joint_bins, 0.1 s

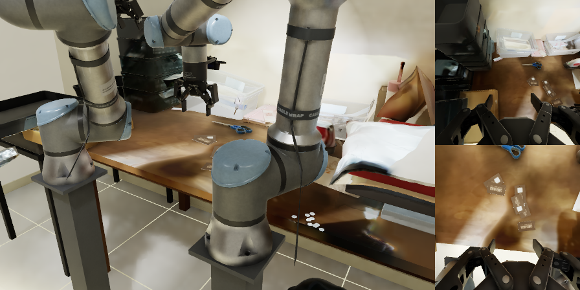R joints -25 -85 -118 -66 90 60, 302 28 176, 1 1 -100, 9 -100 -1, 88. L joints -45 -54 -111 -85 70 42, 378 360 419, 47 -1 -88, -3 -100 0, 88. Camera -543 -601 520, 77 50 -40, 54 -84 0

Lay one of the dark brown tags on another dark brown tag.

128 128 128 128 128 128 255 128 128 128 128 128 128 255
